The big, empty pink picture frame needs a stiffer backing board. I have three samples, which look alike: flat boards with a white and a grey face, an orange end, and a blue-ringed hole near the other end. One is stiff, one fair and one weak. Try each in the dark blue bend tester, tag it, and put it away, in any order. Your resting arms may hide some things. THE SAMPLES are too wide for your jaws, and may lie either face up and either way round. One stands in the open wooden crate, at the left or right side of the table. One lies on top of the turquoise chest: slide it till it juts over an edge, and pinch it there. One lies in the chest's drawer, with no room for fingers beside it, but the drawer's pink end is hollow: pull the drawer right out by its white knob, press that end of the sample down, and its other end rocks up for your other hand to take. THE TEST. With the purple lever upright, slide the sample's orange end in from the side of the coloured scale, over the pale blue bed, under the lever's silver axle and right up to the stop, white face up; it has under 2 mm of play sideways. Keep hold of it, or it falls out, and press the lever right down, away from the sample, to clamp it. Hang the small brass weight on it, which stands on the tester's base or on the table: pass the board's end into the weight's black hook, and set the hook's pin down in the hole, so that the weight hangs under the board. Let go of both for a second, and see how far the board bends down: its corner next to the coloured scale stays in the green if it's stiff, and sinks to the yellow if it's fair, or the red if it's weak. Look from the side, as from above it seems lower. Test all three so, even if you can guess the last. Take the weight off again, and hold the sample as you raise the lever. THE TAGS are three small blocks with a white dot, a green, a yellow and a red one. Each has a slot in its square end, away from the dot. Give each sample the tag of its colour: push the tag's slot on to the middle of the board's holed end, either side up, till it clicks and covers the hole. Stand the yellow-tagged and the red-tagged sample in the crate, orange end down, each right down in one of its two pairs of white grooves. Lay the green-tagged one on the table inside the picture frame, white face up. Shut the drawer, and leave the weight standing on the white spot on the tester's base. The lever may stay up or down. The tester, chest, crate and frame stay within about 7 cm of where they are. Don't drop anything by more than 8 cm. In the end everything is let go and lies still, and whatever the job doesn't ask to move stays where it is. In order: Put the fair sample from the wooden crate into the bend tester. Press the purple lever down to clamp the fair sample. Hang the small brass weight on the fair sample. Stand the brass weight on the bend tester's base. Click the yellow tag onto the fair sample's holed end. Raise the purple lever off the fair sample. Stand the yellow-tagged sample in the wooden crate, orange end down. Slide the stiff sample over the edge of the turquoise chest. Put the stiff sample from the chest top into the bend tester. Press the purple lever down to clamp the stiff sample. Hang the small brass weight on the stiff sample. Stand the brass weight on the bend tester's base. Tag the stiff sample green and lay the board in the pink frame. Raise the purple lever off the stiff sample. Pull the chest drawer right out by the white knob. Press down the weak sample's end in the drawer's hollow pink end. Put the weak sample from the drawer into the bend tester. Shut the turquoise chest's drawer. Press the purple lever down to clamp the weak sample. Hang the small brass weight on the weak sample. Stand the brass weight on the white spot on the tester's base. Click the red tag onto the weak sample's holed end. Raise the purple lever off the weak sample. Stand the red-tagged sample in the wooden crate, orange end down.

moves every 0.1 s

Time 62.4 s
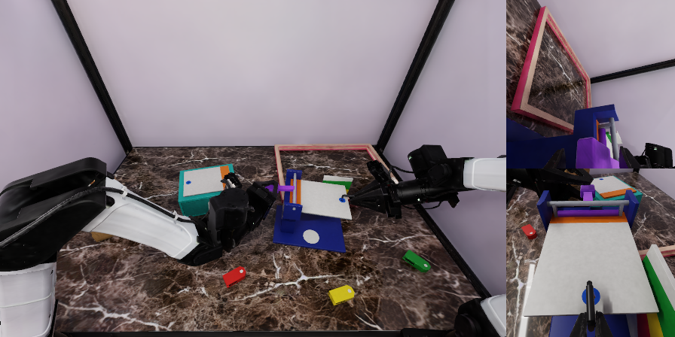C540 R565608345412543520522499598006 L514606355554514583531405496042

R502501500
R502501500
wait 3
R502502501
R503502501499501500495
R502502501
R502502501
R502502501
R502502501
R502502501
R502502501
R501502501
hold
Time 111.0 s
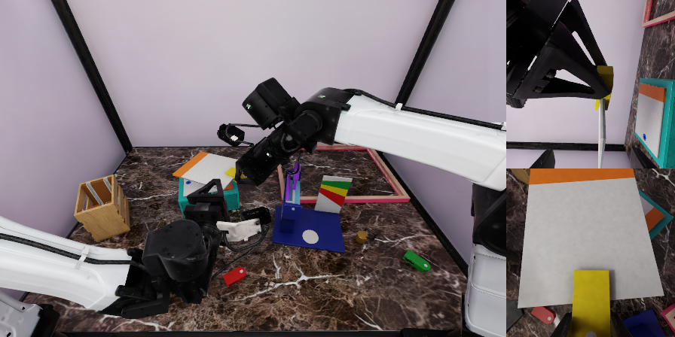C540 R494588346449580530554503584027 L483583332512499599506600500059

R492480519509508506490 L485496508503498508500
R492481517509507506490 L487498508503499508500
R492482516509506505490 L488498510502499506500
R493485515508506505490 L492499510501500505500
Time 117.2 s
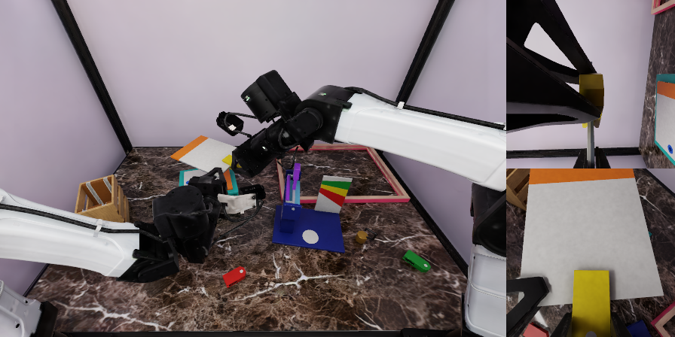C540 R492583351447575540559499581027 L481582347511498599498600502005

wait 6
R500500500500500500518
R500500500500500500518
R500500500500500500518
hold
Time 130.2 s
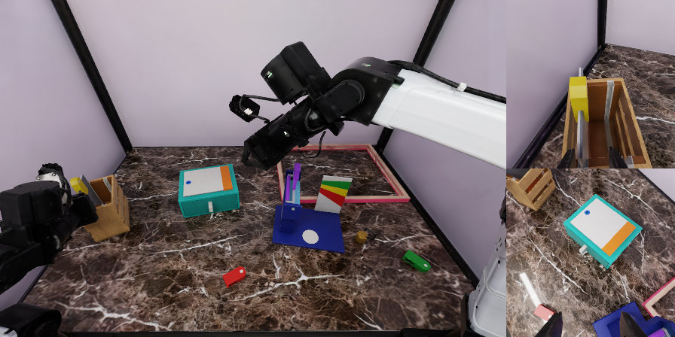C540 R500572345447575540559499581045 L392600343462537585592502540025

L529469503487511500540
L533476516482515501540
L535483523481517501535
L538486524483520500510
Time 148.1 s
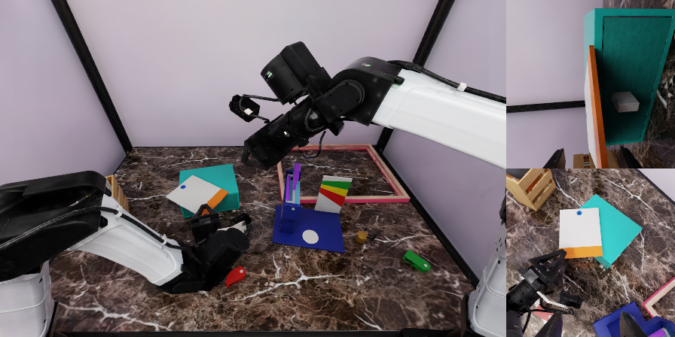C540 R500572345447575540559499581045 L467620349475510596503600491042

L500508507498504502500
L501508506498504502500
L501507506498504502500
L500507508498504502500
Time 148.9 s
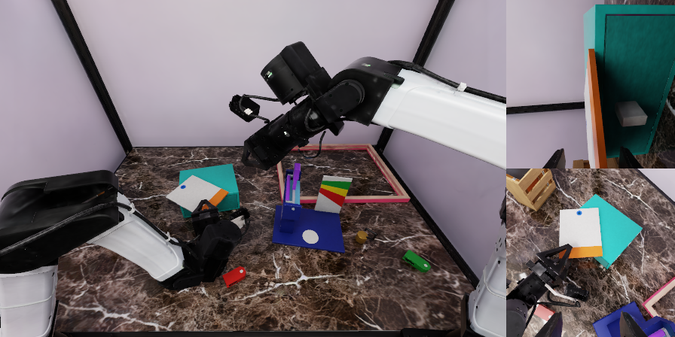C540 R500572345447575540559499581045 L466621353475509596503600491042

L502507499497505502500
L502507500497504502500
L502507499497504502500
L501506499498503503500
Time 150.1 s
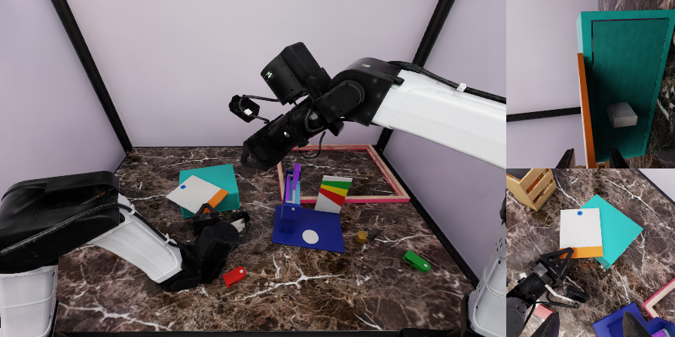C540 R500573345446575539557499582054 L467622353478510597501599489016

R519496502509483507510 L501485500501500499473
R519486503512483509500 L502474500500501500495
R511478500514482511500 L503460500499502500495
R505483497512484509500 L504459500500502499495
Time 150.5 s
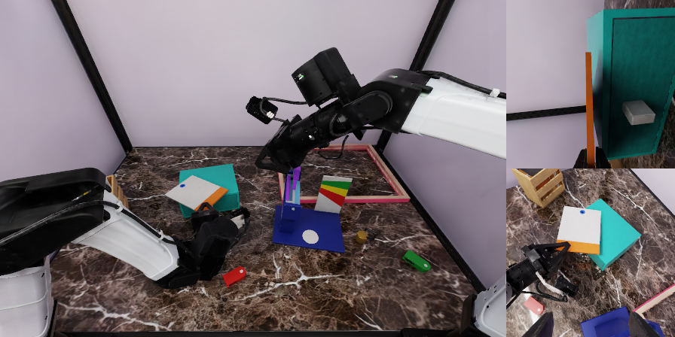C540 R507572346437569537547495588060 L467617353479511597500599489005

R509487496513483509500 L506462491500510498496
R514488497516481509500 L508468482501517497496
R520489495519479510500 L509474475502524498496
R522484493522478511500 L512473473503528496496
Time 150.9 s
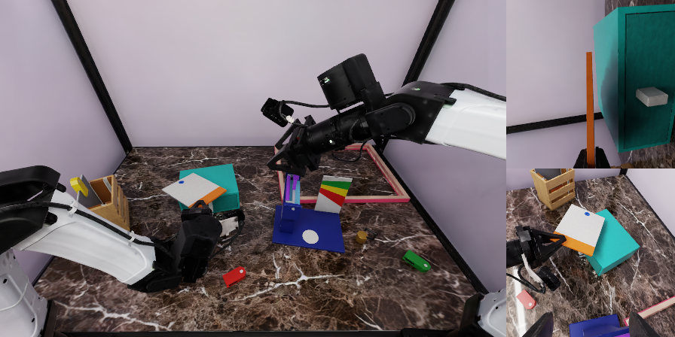C540 R513572346428561535535488593060 L465612348491513599495599487005

R519482491525477512500 L518470475505530492496
R517483489526477512500 L519468476505530491496
R517488488527477511500 L520466476505531490496
R517490487527478510500 L520466476505531490496
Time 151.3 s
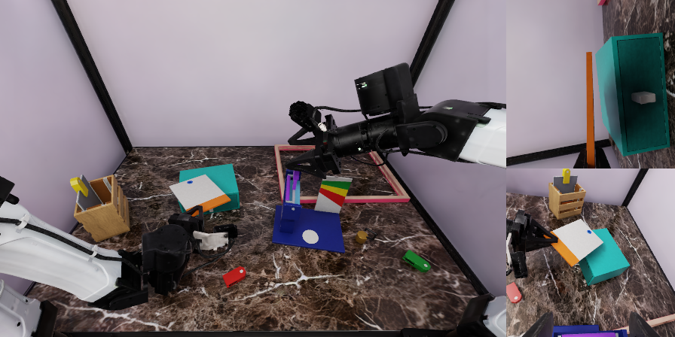C540 R521569344418546533520471593060 L467609342517514598493599487005

R517492486528479509500 L520466477505531490496
R517492484529480509500 L519468477505531491496
R517495482530480509500 L521471476505531492496
R517497481530481508500 L520472476505531493496
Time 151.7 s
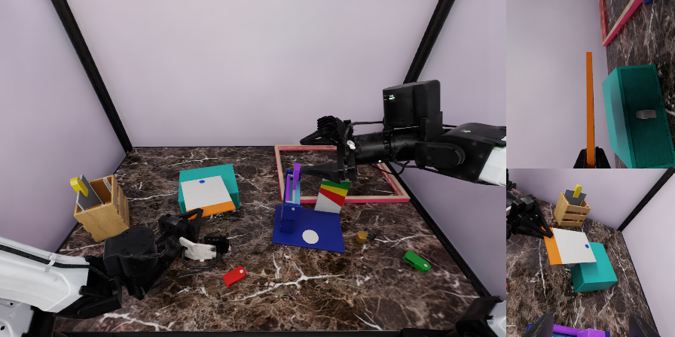C540 R527569341410533529509450586060 L470605335543512589493599490005

R517500480530482508500 L521473476504532493496
R516501480530483507500 L522473475504532493496
R516504478530483507500 L522474474504533494496
R515505478531484506500 L524476472504534495496
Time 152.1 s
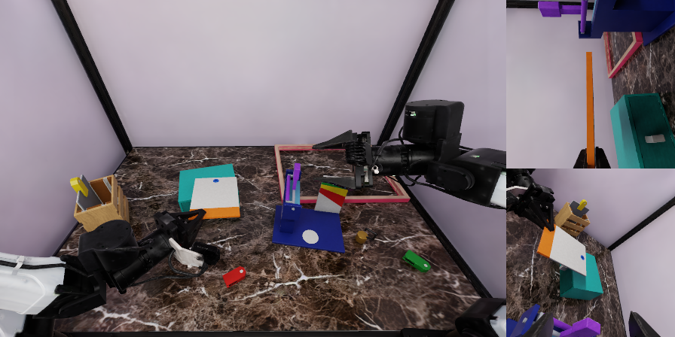C540 R532570337405521524503430571060 L474600330565509575495600492005

R515508476531485506500 L526473473505534495496
R514511476531485505500 L527468473506534494496
R514513475531486505500 L528469473505535494496
R514514475531486505500 L529468473505535493496
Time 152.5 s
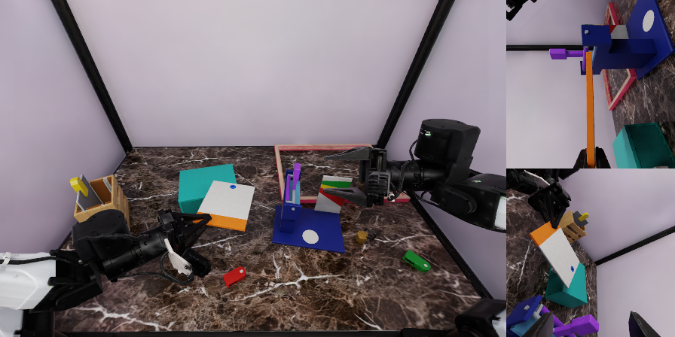C540 R537573331402511518500413550060 L479599325583510555493599492005

R513517473531487504500 L530463473506535492496
R513517472531488504500 L530462473507535491496
R512519471531488504500 L530464473507535492496
R512521471531489504500 L529464474507535492496
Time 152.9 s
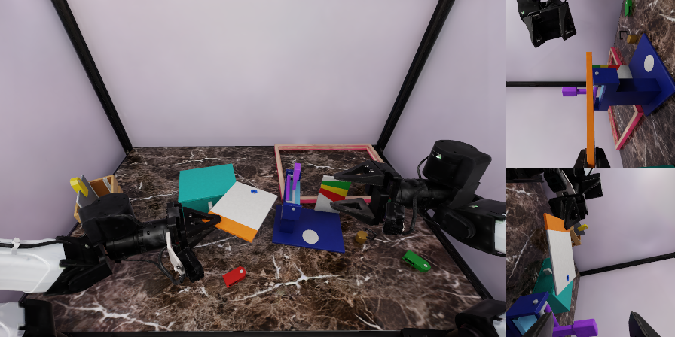C540 R540578324401503510499403524060 L486595320595507529494600493005

R503518475527490503500 L528463474508535492496
R495514479523492502500 L527463474508535491496
R486505486516494502500 L526465475508534492496
R481504491509496501500 L524468475507534492496
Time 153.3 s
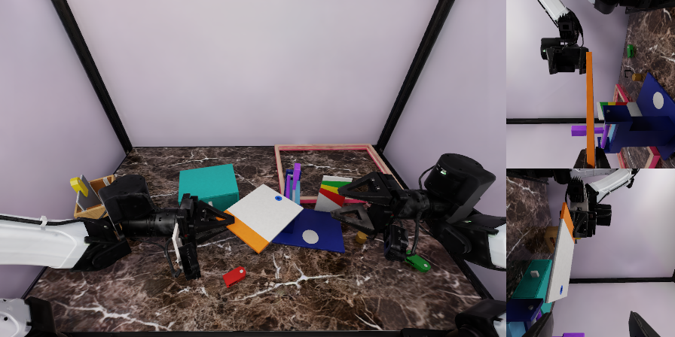C540 R539579318400498502502400501060 L493590315600504501496600495005

R485507497503499500500 L516471479508526493496
R492508501 L514474480507524493496
R497507504 L511478481506522494496
R499507503 L513480484505521495496
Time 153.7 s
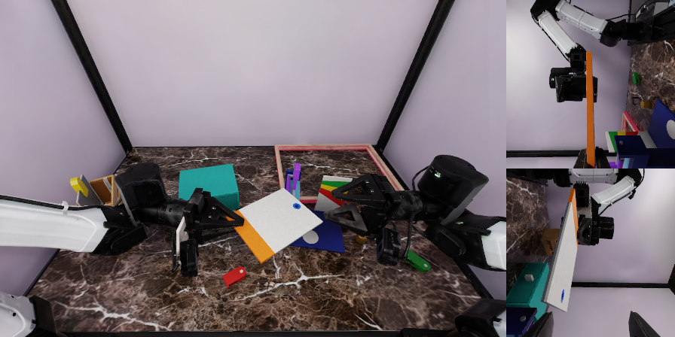C540 R537579318400498501502400498060 L498586311598501480498600497005

R499508502 L510483487505516495496
R499509501497500499500 L508483487504515496496
R499508501497500499500 L507484488504514496496
R499507500 L509484489504514496496
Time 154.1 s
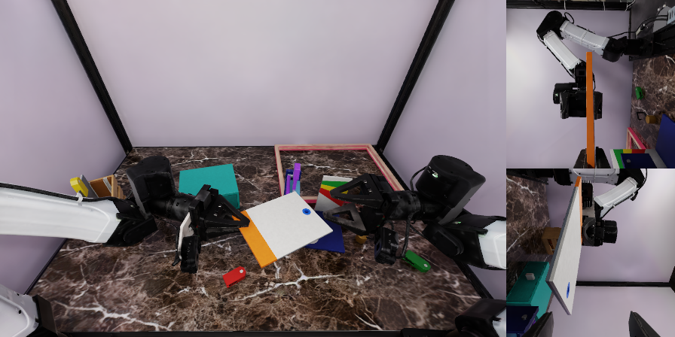C540 R536580318400498502502400499060 L500585309595500469499600498005

R500505498 L510485489504515496496
R500504498 L510487488504515497496
R500502499 L507487488503512497496
L504488489503509497496
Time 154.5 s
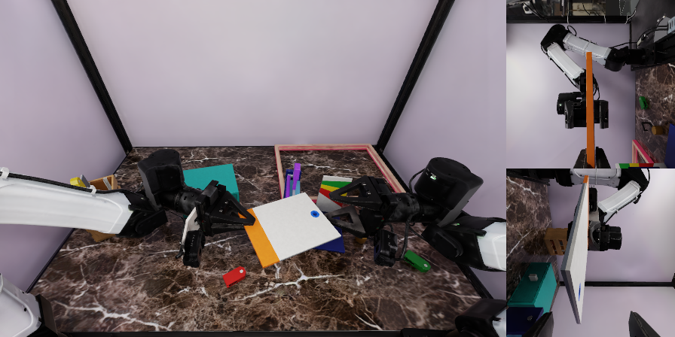C540 R536581318400499502501400500060 L502584309592499461500600499005

L502490490503506497496
L502490492503505497496
L503490493503504497496
L503490493503504497496
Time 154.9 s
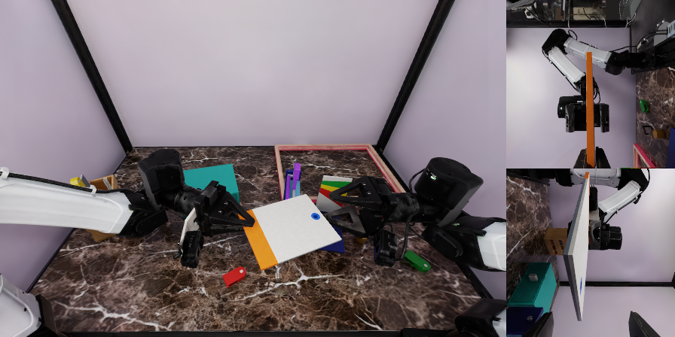C540 R536581318400499502501400500060 L502583308591499458501600499005

L503491495502503498496
L502493497502502498496
L500497499
hold
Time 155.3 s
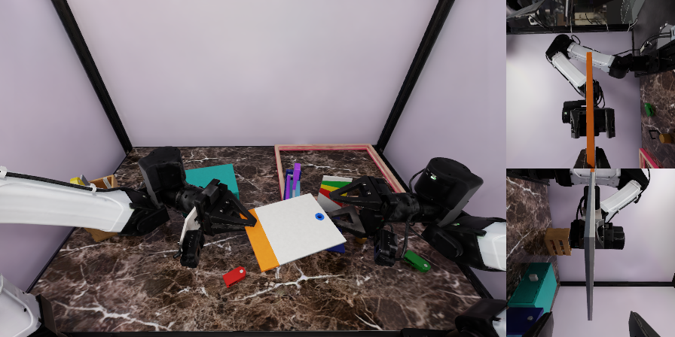C540 R536581318400499502501400500060 L502581306590498456503600500005

hold
hold
hold
R492500500500500500472
R486500500500500500472
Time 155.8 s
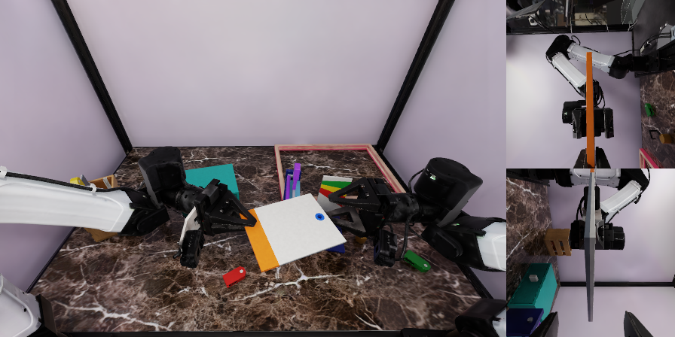C540 R535582317400499501501400501042 L502581306590498456503600501005

R482500500500501501481
R488498504
R490494506502503502500
R492493506502503502500
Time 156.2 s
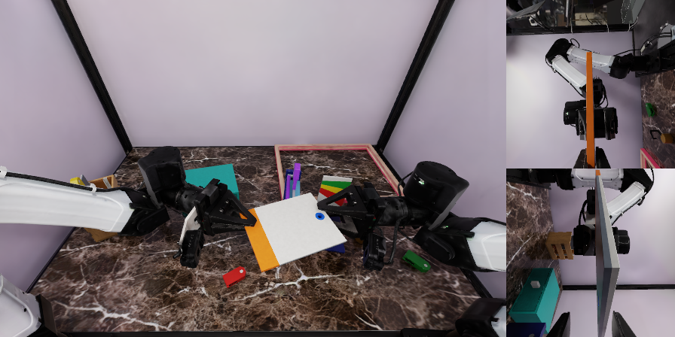C540 R531583317400499501501400502032 L502581306590498456503600501005

R490493505502502502500
R490493505502502502500
R490492506503502502500
R490490506503502502500
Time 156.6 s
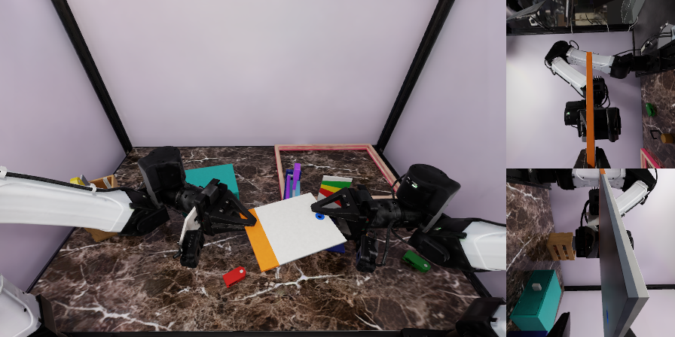C540 R528585317400500501501400504032 L502581306590498456503600501005

R492489505503502502500
R494488506503502502500
R497489506503502502500
R498489506503501502500
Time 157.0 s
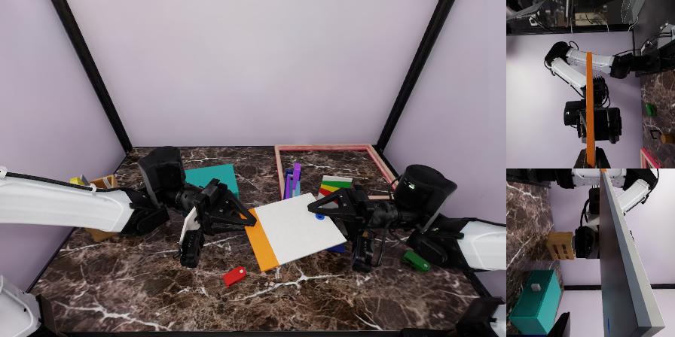C540 R527585317400500502501400503032 L502581306590498456503600501005

R498489505503501502500
R498489505503501502500
R499489504503501502500
R499493503
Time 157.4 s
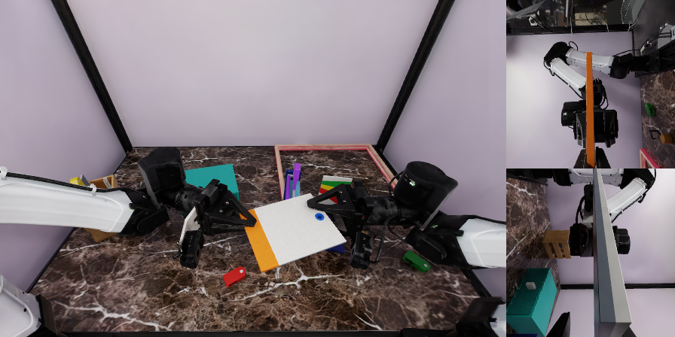C540 R527582318400498503502400501032 L502581306590498456503600501005

R500497501
hold
hold
hold
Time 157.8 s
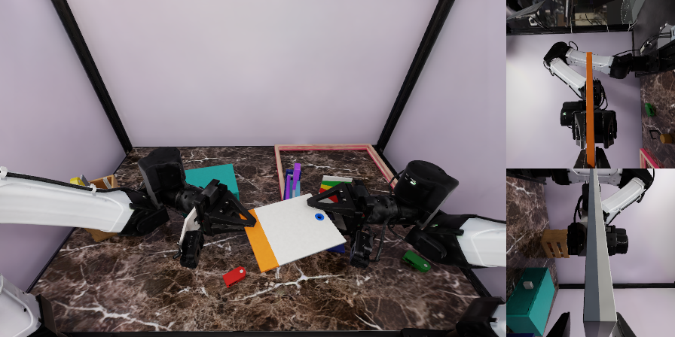C540 R527582318400498503502400501032 L502581306590498456503600501005

R500500500500500500468
R500500500500500500468
R500500500500500500482
hold
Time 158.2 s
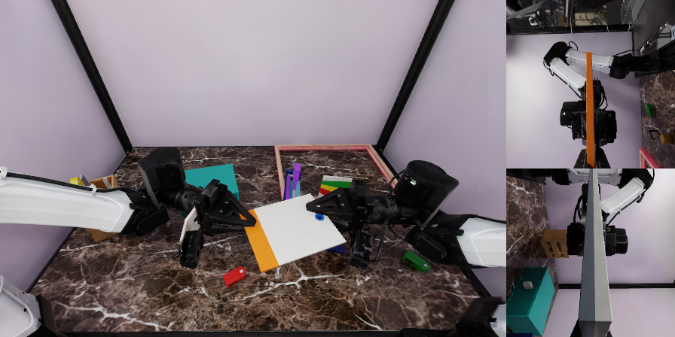C540 R527582318400498503502400500005 L502581306590498456503600501005

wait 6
L500499500500500500540
L500499500500500500540
L500499500500500500533
hold
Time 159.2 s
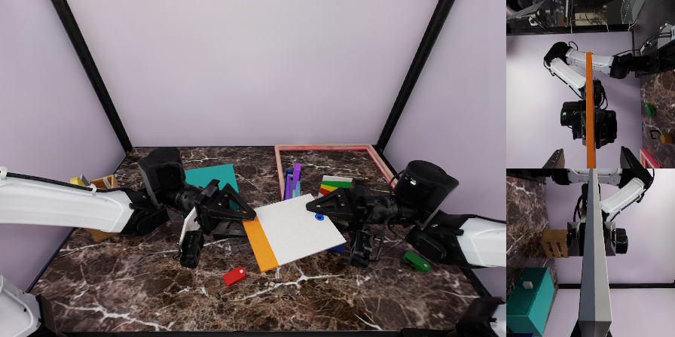C540 R527582318400498503502400500005 L502581306590498456503600501044

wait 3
L487501506
L473502513499499501500
L461502517
L463500515
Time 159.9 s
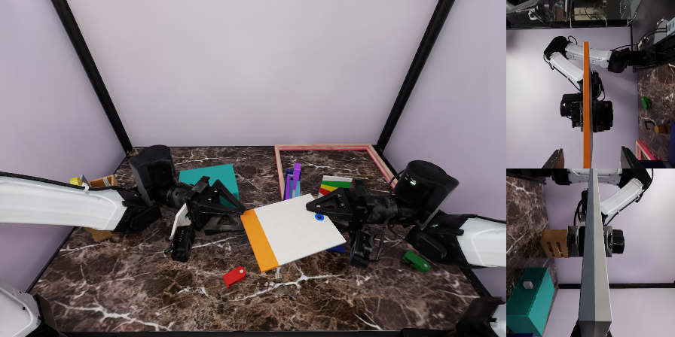C540 R527582318400498503502400500005 L496582311591498459503600501044

R514504505499503499496 L474498510497500499500
R528508510499506499496 L484499506494498499500
R539512512498508498496 L488500507491496499500
R546516511498509498496 L496497508487493498496
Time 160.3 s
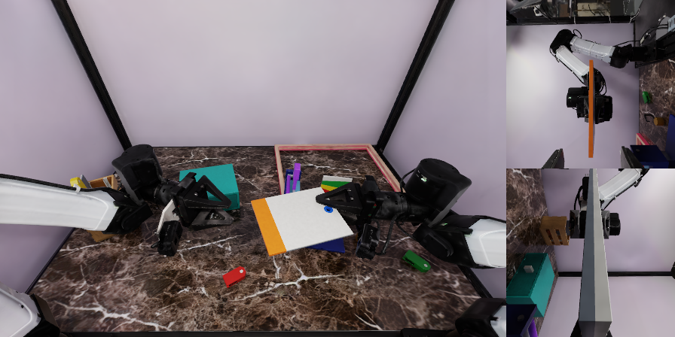C540 R534582323401497512503400500005 L491581313592495462505600498044

R545518507498508498496 L504494508484490497500
R539518505498506499496 L509495507483490497500
R537520506498506499496 L512496510481488497500
R537522507498505499496 L513496511480487496500
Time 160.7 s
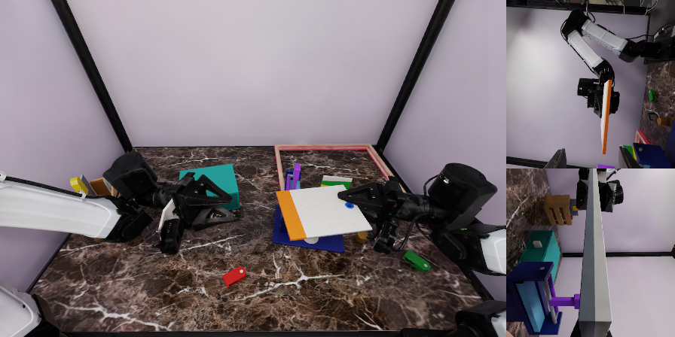C540 R547585328403498524502400501005 L492578314595488470509599488040

R536521508499505499496 L511498514480486496500
R535523510499506499496 L511499515480485496500
R533525510499506499496 L511499516480485496500
R534526511500507499496 L511499516480484496500
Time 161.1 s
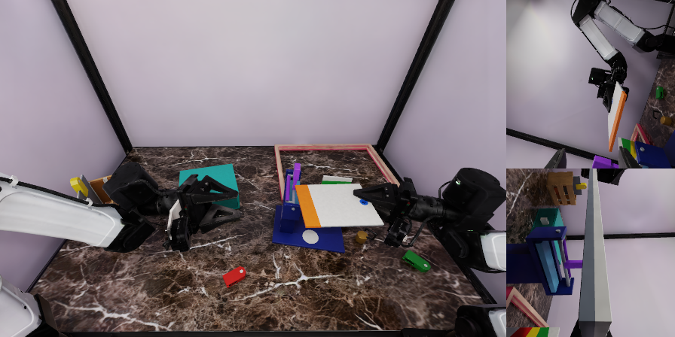C540 R559590335406499534502400503005 L496577316597481483514596475041

R533528513501508499496 L511500518479483496500
R531528514503508499496 L511501519477482496500
R523524509504506499496 L509501519480484496500
R522522512505507499496 L510503519479483496500
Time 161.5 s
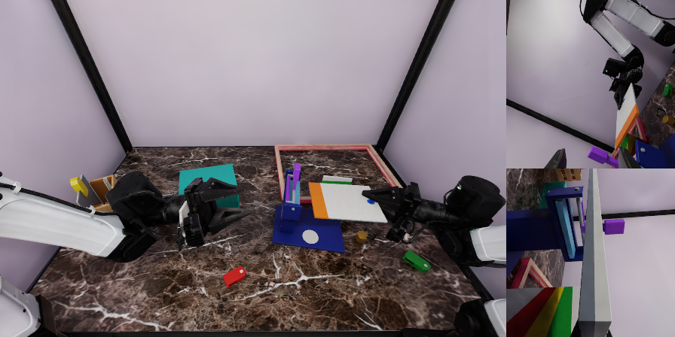C540 R568598342410500545503400506005 L499576318597477499521590462041

R522519514506509498496 L510504521478482496500
R518516511505508498496 L508506519480485497500
R509512511505505498496 L510503519479484496500
R499507512507502498496 L512500522478482494500
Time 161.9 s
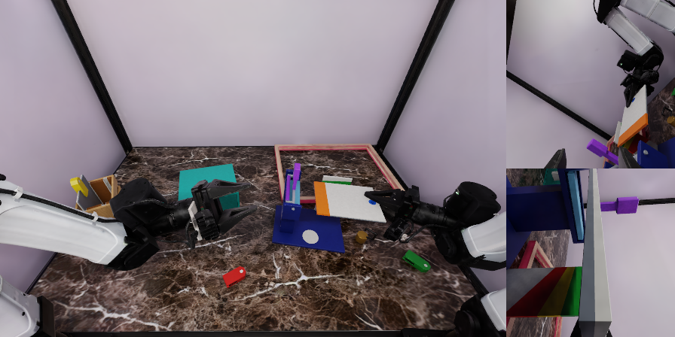C540 R573604346414500550503400505005 L502575321595474515530583453040

R494507513506501498496 L514501523475480494500
R492505514506500498496 L516501523474479493500
R490500510506500499496 L514500526473477493500
R489499507506500499496 L513501527473476493500
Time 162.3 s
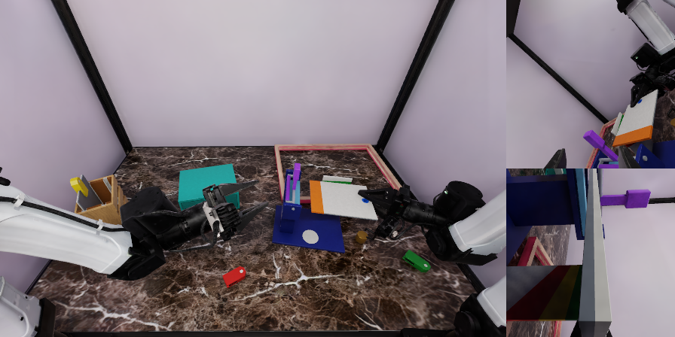C540 R571606350414500550502400503005 L507575323590475535542571443040

R489500505504501499496 L512503527473476493500
R488499504503501499496 L512505527473477493500
R493498503503501499496 L512507526473477493500
R497498502 L511508525473477493500
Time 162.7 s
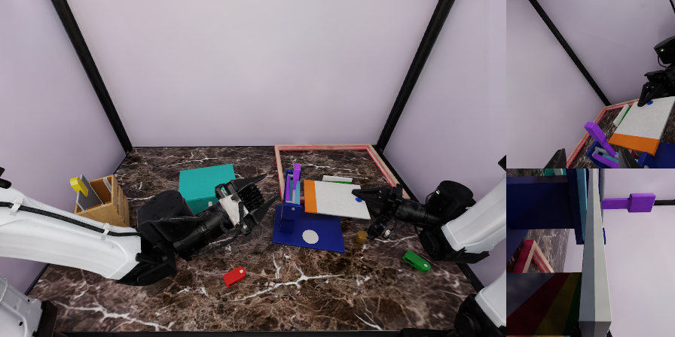C540 R567606351413499550502400502005 L511575328580481557557555439040

L511508523473477493500
L511509522474477493500
L511511521474477493500
L511514520474477493500
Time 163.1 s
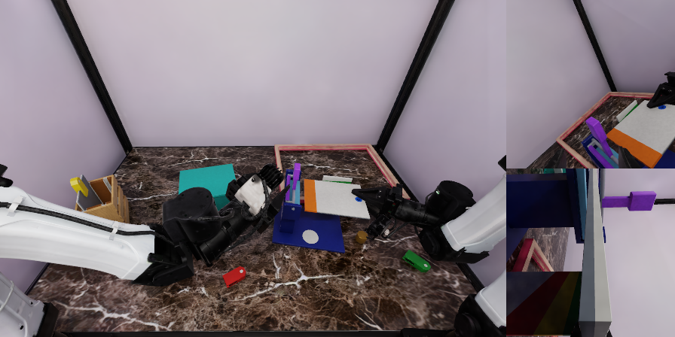C540 R567606351414499551502400502005 L516575332567490574571538441040

L510516519474478494500
L509516518474478494500
L509518516474478494500
L510519515474478495500
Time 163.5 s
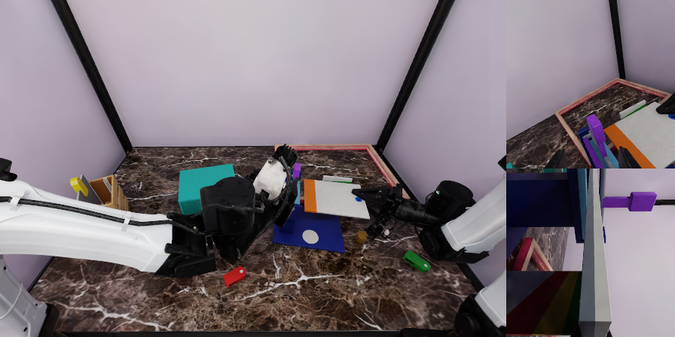C540 R567606351414499551501400500005 L520575337551504586584520449040

L510524514475479495500
L509527513475479496500
L505529514480483498500
L502528514485486500500
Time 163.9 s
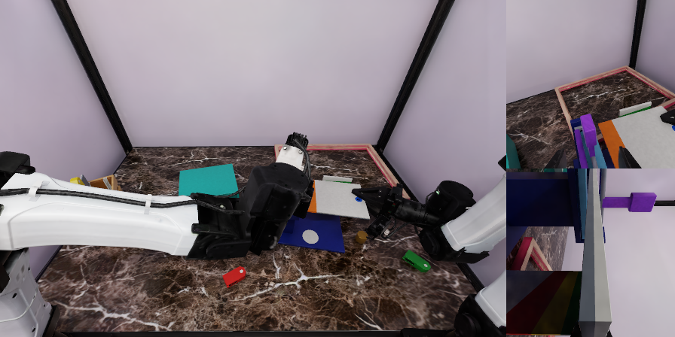C540 R567606351414499551501400499005 L524578340538520590592506460040

L499525513489490501500
L499519512492492500500
L501513512495494499500
L501509514497495499500
